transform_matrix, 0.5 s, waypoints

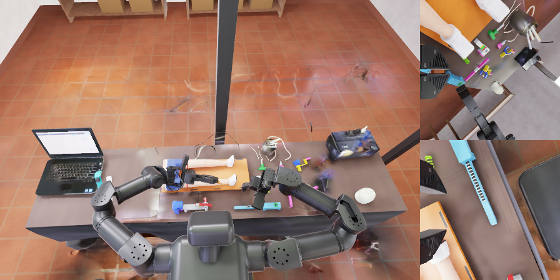R 333 -235 149, 14 11 -98, 38 91 15, 54. L 394 -51 179, -4 -95 -32, -71 -20 68, 6. Camera -82 -1 1339, 53 -2 -84, -4 -100 0
right matrix: -0.916 0.377 0.136 0.333 0.392 0.913 0.109 -0.235 -0.083 0.153 -0.985 0.149; gripper: 0.054
left matrix: 0.702 -0.710 -0.043 0.394 -0.256 -0.196 -0.947 -0.051 0.664 0.676 -0.320 0.179; gripper: 0.006

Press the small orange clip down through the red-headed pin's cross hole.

right matrix: -0.113 0.994 -0.009 0.291 0.892 0.106 0.439 -0.354 0.437 0.041 -0.898 0.072; gripper: 0.055
left matrix: 0.703 -0.710 -0.041 0.394 -0.255 -0.197 -0.947 -0.051 0.664 0.676 -0.319 0.179; gripper: 0.000
